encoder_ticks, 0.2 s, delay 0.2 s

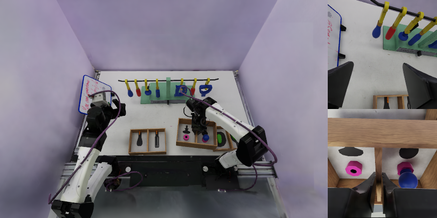R joints 33 84 67 -72 4 41, 180 -173 116, 5 -5 -100, -14 -99 4, 8. L joints -7 38 40 -18 -2 -18, 279 267 254, 96 -8 -26, 0 -96 28, 88. Camera -165 7 950, 52 1 -86, 0 -100 -1
2421,3004,2805,1232,2093,2516,8,1967,2483,2507,1849,2022,1842,88

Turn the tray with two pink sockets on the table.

2489,3016,2735,1345,2079,2485,0,1967,2483,2507,1849,2022,1842,88
